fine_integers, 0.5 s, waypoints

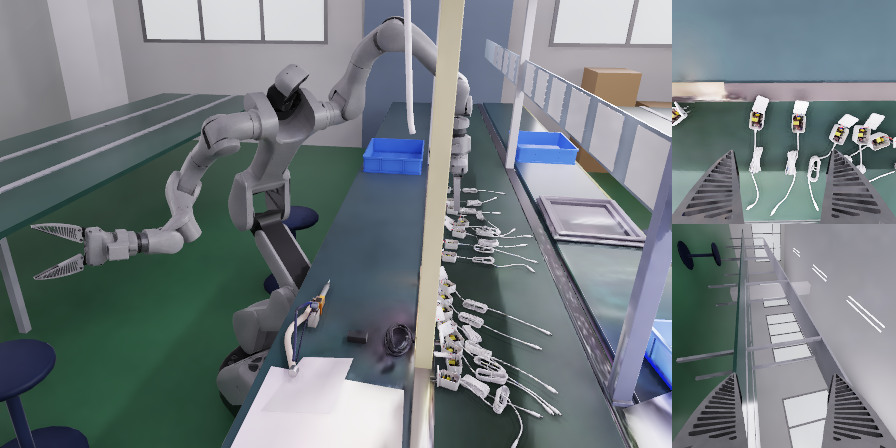R 46 -789 266, 0 -98 18, -13 18 98, 119. L 340 476 202, 5 6 -100, -67 74 1, 119. Base. Head 32 43. Camera 1406 -888 822, -73 56 -39, 61 79 0
4597,-78923,26609,13901,-945,1116,11925,34019,47612,20227,-11002,28687,575,11919,0,0,0,5567,7591

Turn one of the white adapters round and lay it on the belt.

4575,-78915,26589,13907,-946,1116,11925,38667,43634,10025,-9297,31067,-440,11899,-3,3,0,5565,7591
